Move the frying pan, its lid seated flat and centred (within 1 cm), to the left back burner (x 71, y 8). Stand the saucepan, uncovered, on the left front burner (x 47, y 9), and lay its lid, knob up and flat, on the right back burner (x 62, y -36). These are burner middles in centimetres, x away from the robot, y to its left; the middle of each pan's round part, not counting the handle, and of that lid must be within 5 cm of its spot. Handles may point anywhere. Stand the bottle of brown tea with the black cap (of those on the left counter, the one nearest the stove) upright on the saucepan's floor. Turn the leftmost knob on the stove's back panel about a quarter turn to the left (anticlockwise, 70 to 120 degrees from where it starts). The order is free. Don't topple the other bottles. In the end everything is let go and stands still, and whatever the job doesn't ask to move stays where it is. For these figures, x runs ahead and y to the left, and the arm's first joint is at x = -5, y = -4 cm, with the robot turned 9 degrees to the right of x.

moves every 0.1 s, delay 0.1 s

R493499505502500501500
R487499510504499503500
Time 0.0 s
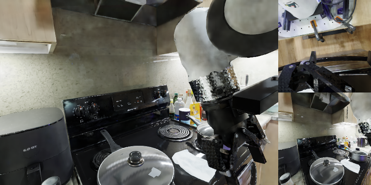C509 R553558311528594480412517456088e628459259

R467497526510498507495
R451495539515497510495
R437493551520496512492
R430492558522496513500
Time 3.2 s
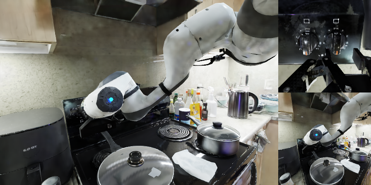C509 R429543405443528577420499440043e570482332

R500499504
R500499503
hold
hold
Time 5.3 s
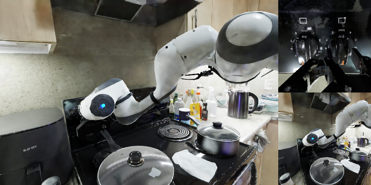C509 R422547417444525579418499442038e563494337

R496504501499498497500
R497503500499498497500
R498502500499498497500
R499502500498498497500
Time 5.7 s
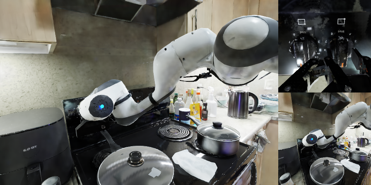C509 R421547417444525579418499442038e562496337

R499502500498498498500
R500502500
R501502501
R501502501
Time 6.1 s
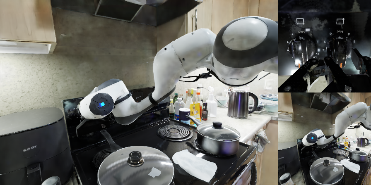C509 R420547417443526578419500441038e562496337

R501501501
hold
hold
hold
R501500500500500500462
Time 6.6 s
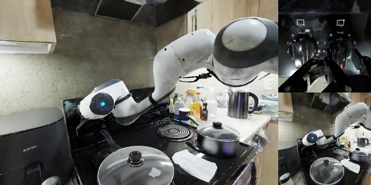C509 R420547417443527578419500441038e562496337

R501500499500500500462
R501500499500500500466
R500500499500500500476
R501500500500500500483
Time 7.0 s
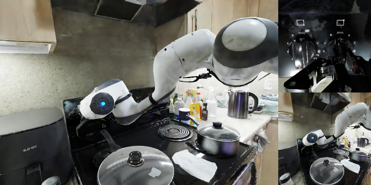C509 R420547417443527577420500440017e562496337

R501500500500500500483
R501500500500500500483
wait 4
R501500500509496488490
R501500500518492475490
R501500500528487461490
R501500500534484453490
